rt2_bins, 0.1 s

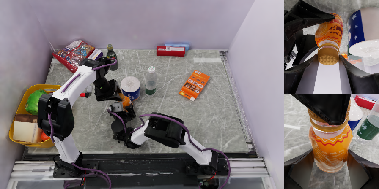R 308 83 68, 100 -5 0, -5 -95 30, 60. L 313 112 150, -1 -25 -97, 100 6 -2, 39. Camera -185 19 961, 53 -2 -85, -2 -100 2

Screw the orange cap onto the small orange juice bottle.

0 128 128 128 128 128 128 196 128 128 128 128 127 124 255
